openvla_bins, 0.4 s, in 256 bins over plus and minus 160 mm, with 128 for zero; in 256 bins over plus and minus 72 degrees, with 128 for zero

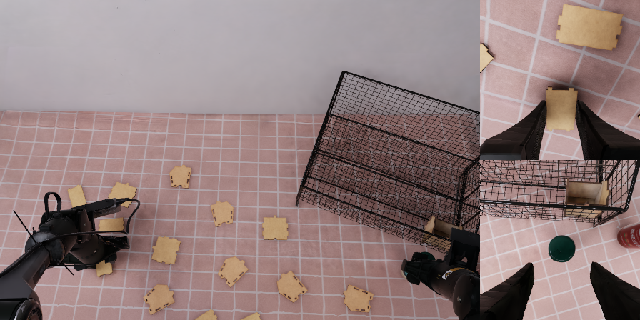R 363 208 809, 11 9 99, 95 27 -13, 62. L -297 216 922, 0 48 88, 97 -23 13, 32. Camera 939, 1 -47 -88

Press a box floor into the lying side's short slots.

128 128 128 128 128 128 160 128 128 127 128 128 128 55
